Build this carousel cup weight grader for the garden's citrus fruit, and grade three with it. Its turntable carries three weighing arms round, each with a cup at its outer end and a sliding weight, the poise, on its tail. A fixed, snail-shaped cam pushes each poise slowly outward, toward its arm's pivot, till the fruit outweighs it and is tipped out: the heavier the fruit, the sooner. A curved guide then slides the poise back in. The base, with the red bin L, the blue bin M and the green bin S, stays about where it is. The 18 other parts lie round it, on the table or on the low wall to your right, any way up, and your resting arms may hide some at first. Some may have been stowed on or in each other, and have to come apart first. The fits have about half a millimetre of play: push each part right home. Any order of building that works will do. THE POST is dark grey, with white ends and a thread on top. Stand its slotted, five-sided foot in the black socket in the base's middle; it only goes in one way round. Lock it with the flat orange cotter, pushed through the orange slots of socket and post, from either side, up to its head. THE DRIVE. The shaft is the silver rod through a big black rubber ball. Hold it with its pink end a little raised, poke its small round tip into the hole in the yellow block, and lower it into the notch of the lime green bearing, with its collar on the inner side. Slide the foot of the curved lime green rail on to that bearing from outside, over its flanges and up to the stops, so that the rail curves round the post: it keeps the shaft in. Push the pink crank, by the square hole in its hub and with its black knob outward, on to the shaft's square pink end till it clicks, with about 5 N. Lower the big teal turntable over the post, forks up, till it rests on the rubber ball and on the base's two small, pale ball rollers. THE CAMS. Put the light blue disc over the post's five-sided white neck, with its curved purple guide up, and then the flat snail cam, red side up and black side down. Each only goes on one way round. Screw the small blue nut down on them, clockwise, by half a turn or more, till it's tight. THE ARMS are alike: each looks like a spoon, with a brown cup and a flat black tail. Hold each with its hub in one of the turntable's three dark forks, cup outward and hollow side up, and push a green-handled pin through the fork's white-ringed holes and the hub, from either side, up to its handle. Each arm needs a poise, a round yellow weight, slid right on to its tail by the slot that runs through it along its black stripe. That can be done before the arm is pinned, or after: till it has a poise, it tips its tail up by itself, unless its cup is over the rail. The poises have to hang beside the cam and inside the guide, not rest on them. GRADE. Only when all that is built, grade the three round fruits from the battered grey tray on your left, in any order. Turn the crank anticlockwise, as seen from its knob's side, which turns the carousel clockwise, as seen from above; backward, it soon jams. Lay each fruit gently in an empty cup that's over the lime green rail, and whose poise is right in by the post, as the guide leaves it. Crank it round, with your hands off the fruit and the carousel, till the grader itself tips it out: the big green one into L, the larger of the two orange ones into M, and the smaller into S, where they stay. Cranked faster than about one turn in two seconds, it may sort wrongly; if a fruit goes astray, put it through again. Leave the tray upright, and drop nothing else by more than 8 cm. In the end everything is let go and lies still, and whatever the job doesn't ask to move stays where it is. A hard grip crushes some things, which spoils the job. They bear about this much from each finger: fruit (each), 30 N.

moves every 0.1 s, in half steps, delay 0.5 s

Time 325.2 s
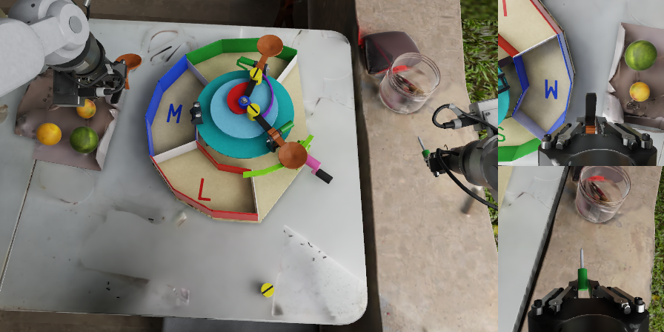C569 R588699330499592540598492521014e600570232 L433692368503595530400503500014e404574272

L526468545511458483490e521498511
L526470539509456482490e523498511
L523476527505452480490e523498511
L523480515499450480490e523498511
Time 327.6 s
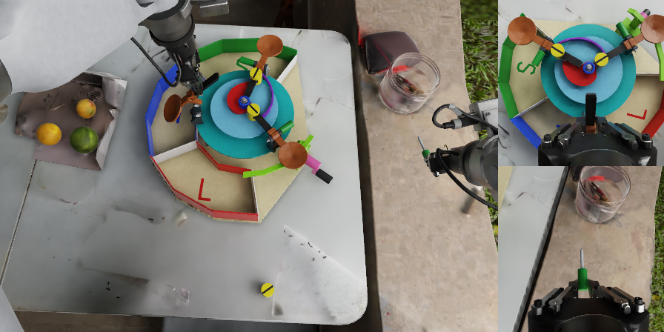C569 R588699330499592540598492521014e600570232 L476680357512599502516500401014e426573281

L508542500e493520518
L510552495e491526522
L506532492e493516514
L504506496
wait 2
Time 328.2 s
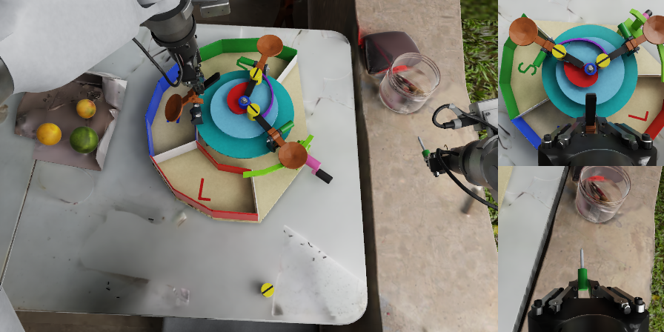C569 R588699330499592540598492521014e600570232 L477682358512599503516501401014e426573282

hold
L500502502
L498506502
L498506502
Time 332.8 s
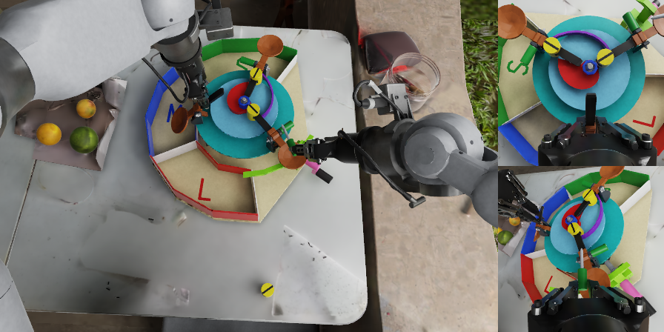C569 R518686330445576534583545534013e618598242 L478693357513599502516500401014e428577285

R405522511490510532490e489572562
R409522509488512533490e489580558
R419518512490514534490e490584548
R431518511488516529490e490584538
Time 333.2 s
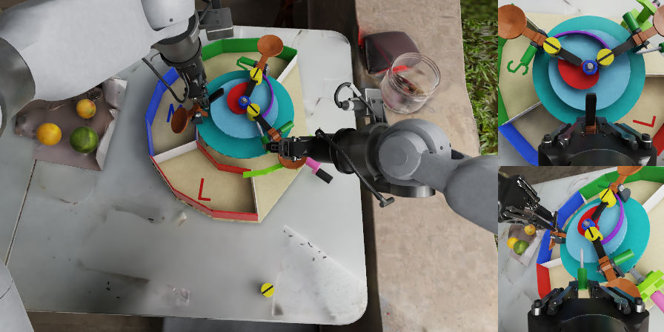C569 R504689332435568534576556531013e616604251 L478693357513599502516500401014e428577285

R443514511489516527490e489578527
R459512512489514523490e491568518
R473512511491512518490e494552510
R486506509495508510490e496532506
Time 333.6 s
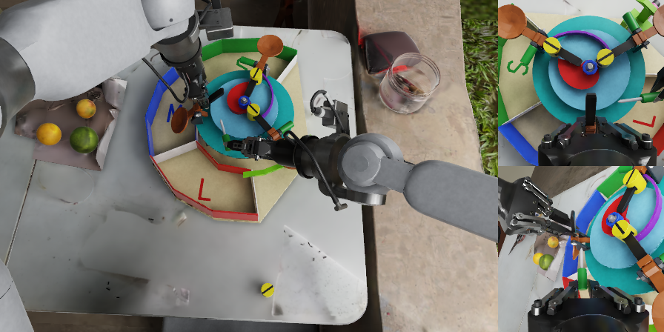C569 R485693335424554536563575522013e614619263 L478693357513599502516500401014e428577285

R494502502e498512502
hold
hold
hold
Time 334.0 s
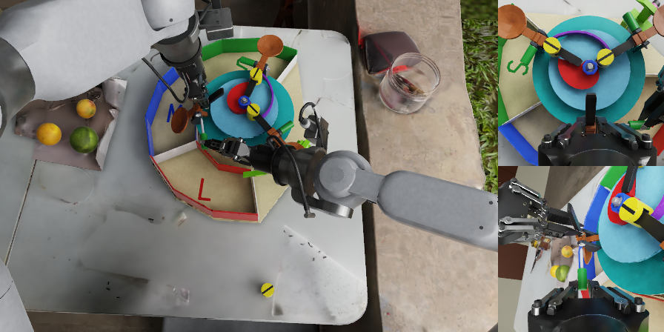C569 R475695337419542541550586509013e613633268 L478693357513599502516500401014e428577285

hold
L502500498
L502498498
hold
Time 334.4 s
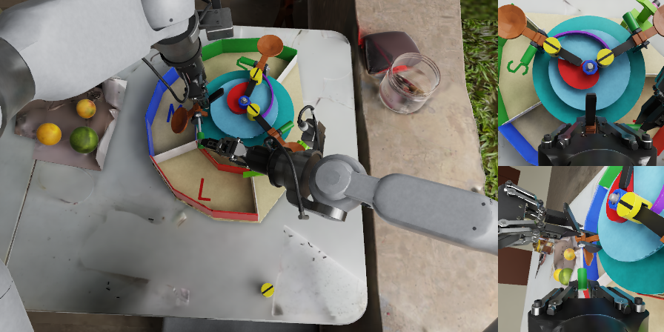C569 R474696338419540543547588507013e612636269 L478693357513599502516500401014e428577285

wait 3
R500500502498496500490
R500502506498492502490
R502498508
R502502504
R498502504
R497502510
R497500514
R497500514
R497500510
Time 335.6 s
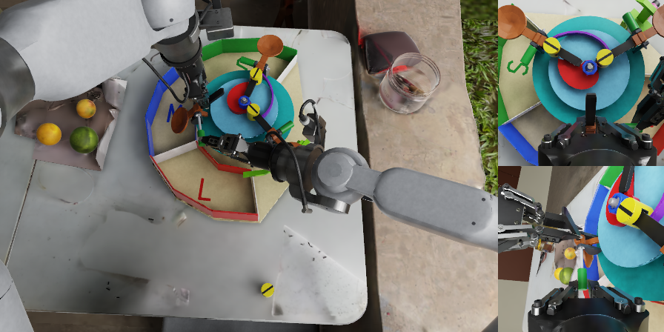C569 R474696339418540540547588507013e612636269 L478693357513599502516500401014e428577285

R498500508
R497500510
R499500510
R499500510
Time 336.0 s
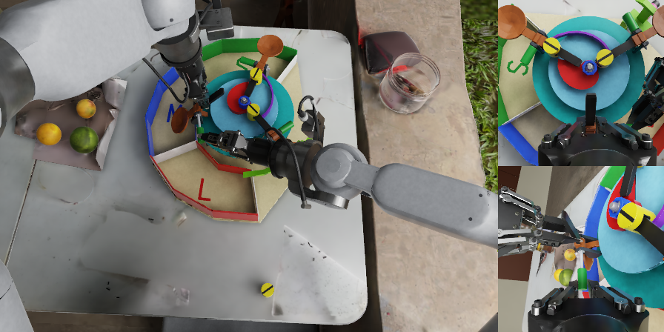C569 R473696341418540540547588508013e611636270 L478693357513599502516500401014e428577285

R499500510
R499500510
R500500508
R500500508
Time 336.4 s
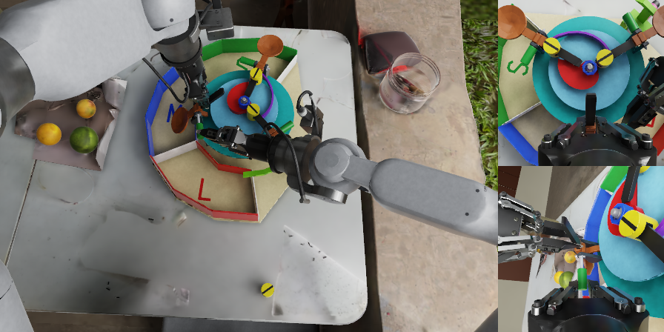C569 R473696343418540540547588508013e610636271 L478693357513599502516500401014e428577285

R500500508
R499500510
R500500508
R500500508
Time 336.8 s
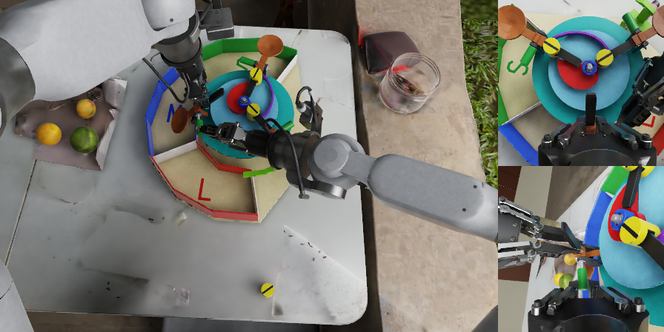C569 R473696345417540540547588508013e609636273 L478693357513599502516500401014e428577285

R500500508
R499500510
R500500506
hold
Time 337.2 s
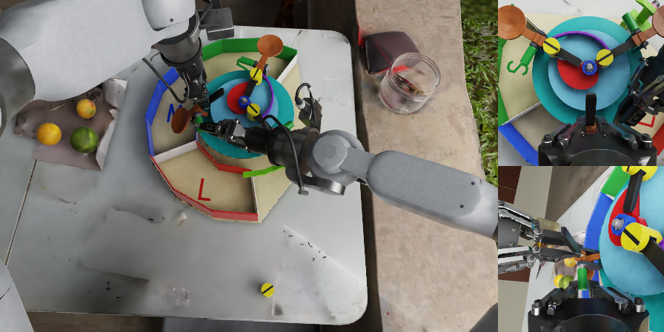C569 R472696347417540540547588508013e608636273 L478693357513599502516500401014e428577285

hold
hold
R500500502500500500514
R500500502500500500508
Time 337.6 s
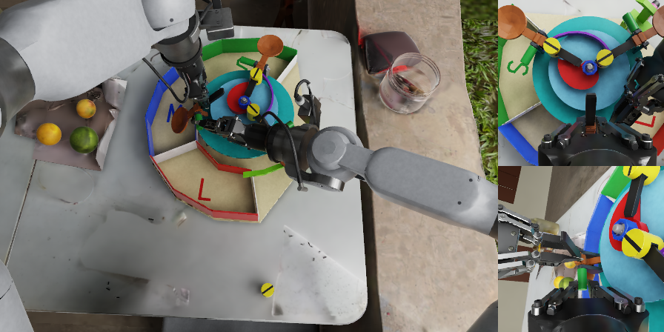C569 R472696348417540540547588508013e608637274 L478693357513599502516500401014e428577285

R500500502500500500506
hold
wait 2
R504498496
R508496494
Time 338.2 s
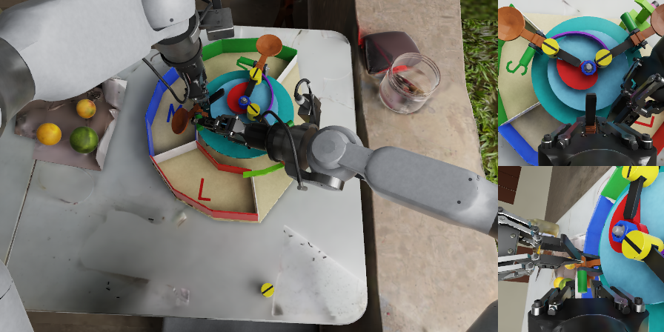C569 R472696349418540540547588508021e608637274 L478693357513599502516500401014e428577285

R510496495
R508496492
R508496492
R508496492
R508498494
R508498494
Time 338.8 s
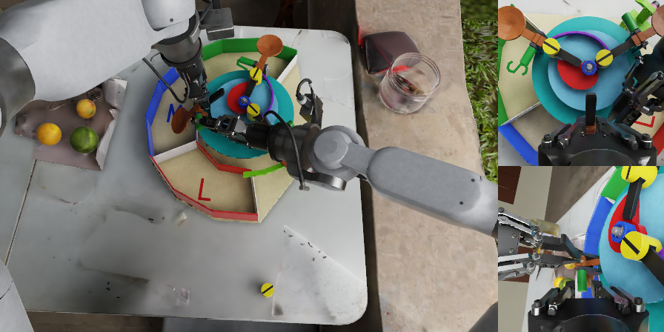C569 R473696349418540540547588508022e608636274 L478693357513599502516500401014e428577285

R508498492
R508498492
R508498492
R508498494
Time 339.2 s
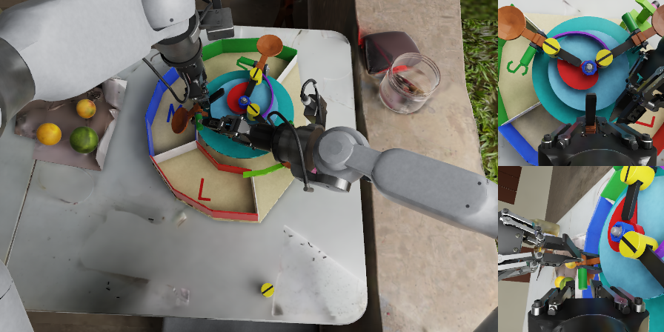C569 R474695348417540540546588508022e610636272 L478693357513599502516500401014e428577285

R508500494
R506502494
R504502496
R502502496
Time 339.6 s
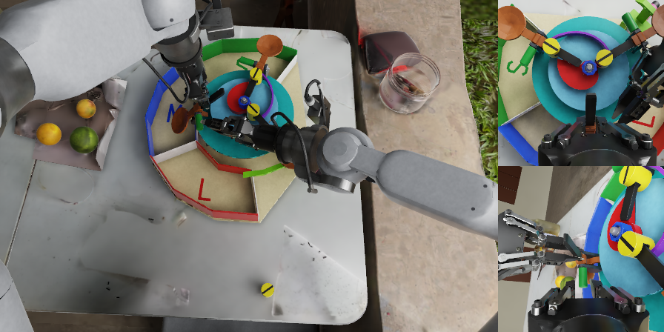C569 R476693347417540540546588508022e611635270 L478693357513599502516500401014e428577285

R502502498
R502502498
R502502498
hold
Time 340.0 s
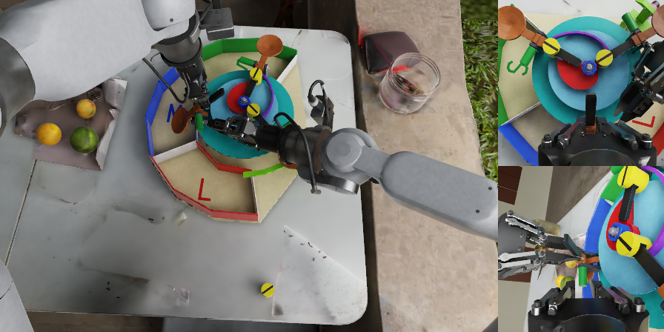C569 R477693346417540540546588508022e612635269 L478693357513599502516500401014e428577285

hold
L500500500502500500514
L500500500502500500508
L502500498500500498506
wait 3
L496476500
